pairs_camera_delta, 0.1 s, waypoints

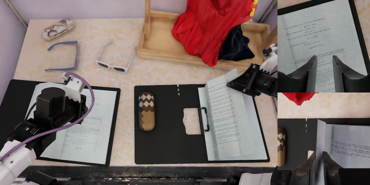R 334 -31 775, -46 -35 81, 82 18 54, 10. L -201 52 771, 28 -37 88, 93 32 -17, 25. Camera 841, -3 -41 -91

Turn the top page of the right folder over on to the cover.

R: position x=-22 y=+2 z=-6 rotation rx=-1.0 ry=+3.1 rz=+3.0 grip=+1 | L: position x=-1 y=+0 z=+0 rotation rx=-0.1 ry=+0.0 rz=-0.5 grip=-1
